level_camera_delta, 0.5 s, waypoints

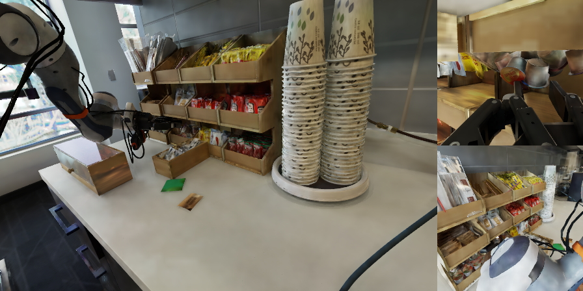R -195 232 853, 97 22 6, -6 1 100, 36. Camera 329, -5 38 92, 99 12 0

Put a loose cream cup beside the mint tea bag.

R511501503500500500501
